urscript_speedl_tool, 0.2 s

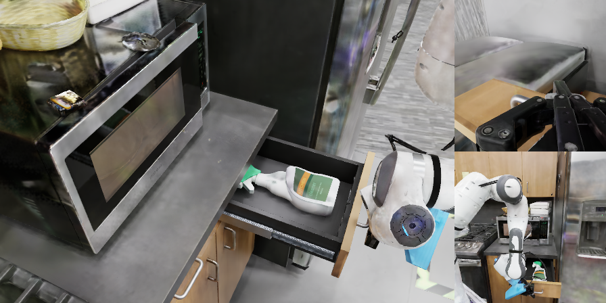R 373 815 579, 19 79 59, -42 61 -67, 0. Camera 705, 0 70 72, 100 0 0

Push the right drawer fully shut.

speedl(in_tool([-0.142, 0.015, 0.024, -0.01, -0.14, 0.10]), a=5)
rq_move(254)
